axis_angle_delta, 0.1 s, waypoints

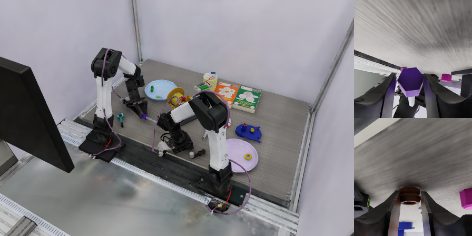R 157 -83 14, 21 -15 -97, 59 81 0, 22. L 223 226 39, -32 -41 -86, 91 -38 -16, 27. Camera -623 -412 1006, 65 33 -69, 45 -89 0

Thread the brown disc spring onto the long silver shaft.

right position: -0.1 0.5 2.3; rotation: 0.46 0.47 -0.75 0.3; gripper: 0.0
left position: 0.0 0.0 0.0; rotation: -0.86 -0.50 0.02 0.2; gripper: 0.0
